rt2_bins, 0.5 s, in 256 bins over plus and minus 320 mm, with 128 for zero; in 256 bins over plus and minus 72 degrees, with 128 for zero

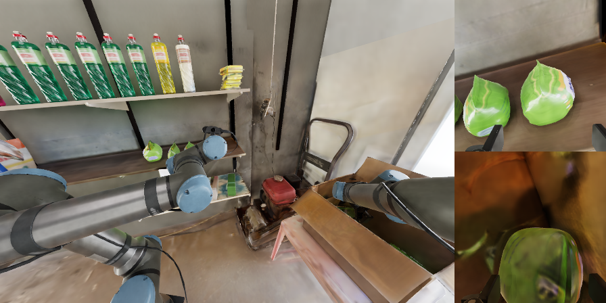R 462 -578 112, 27 13 -95, 96 9 28, 87. L 511 168 481, 86 33 -39, 26 -94 -22, 87. Camera -101 -26 761, 89 14 -43, 12 -99 -7

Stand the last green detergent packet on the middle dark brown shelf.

0 126 129 118 128 129 127 0 128 128 128 128 128 128 1
